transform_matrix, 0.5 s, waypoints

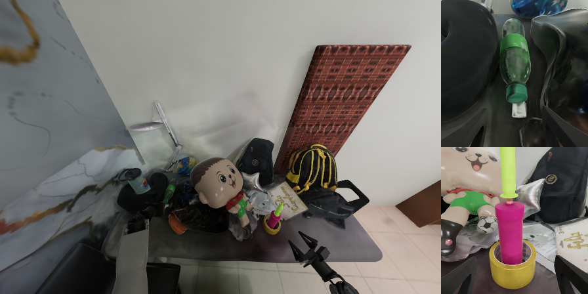R 363 -314 134, 87 49 -2, 49 -87 1, 75. L 539 436 144, 80 0 -60, 0 -100 0, 53. Base. Camera 153 60 878, 79 1 -61, 0 -100 0
right matrix: 0.012 0.488 0.873 0.363 0.012 -0.873 0.488 -0.314 1.000 0.005 -0.016 0.134; gripper: 0.075
left matrix: 0.598 0.001 0.802 0.539 -0.003 -1.000 0.004 0.436 0.802 -0.005 -0.598 0.144; gripper: 0.053
base: 0.000 0.000 0.000

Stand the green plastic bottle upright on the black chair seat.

right matrix: 0.010 0.491 0.871 0.364 0.011 -0.871 0.491 -0.312 1.000 0.005 -0.014 0.135; gripper: 0.076
left matrix: 0.598 0.002 0.802 0.539 -0.003 -1.000 0.004 0.436 0.802 -0.005 -0.598 0.142; gripper: 0.054
